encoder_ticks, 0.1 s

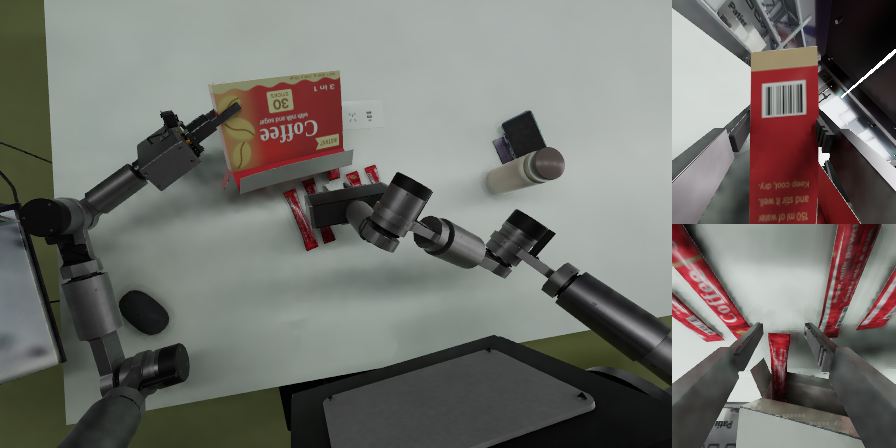R joints 138 -107 -139 -76 7 105 -127, 467 -19 26, 42 -1 -91, 2 100 0, 43. L joints -102 -88 88 -87 -89 64 31, 622 160 167, 46 -89 3, -58 -28 77, 45. Torso joints 577. Base. Camera 342 104 723, 6 -15 -99, -22 -97 13
3622,826,470,1179,2123,3241,608,43,892,1042,3054,1056,1040,2779,2397,45,577,0,0,2048

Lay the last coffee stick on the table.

3619,828,465,1196,2111,3221,621,42,892,1042,3054,1056,1040,2779,2397,39,577,0,0,2048
